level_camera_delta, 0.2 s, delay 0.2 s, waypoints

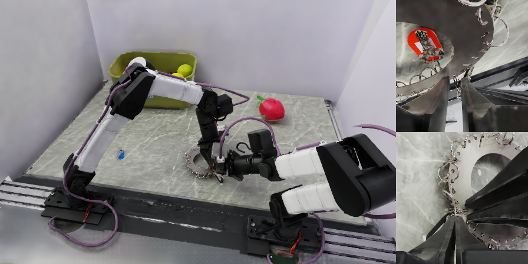R 65 651 612, -83 45 33, 9 -47 88, 1. L 54 664 652, 25 90 -35, 91 -34 -23, 12. Camera 705, 0 62 78, 100 0 0

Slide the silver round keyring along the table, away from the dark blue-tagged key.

R499500500501499499499 L499493504501500499500
